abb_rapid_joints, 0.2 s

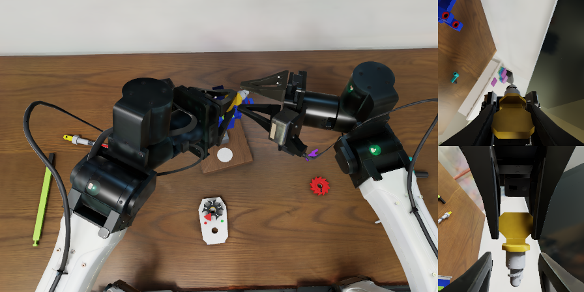R joints 14 81 79 -3 -61 -67, 336 -12 440, 25 97 -5, 47 -7 88, 40. L joints -29 78 97 -43 18 -100, 322 17 449, 62 -69 -38, 46 -7 89, 29. Camera 50 42 932, 38 -1 -93, -3 -100 0
T_ROB_R: MoveAbsJ [14.4,81.2,78.8,-2.9,-61.2,-66.7], vmax, fine, tool0;
T_ROB_R: g_MoveTo 40.0;
T_ROB_L: MoveAbsJ [-29.0,77.8,97.3,-43.1,18.5,-99.8], vmax, fine, tool0;
T_ROB_L: g_MoveTo 29.1;

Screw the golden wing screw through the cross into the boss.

T_ROB_R: g_MoveTo 69.8;
T_ROB_L: g_MoveTo 0.0;
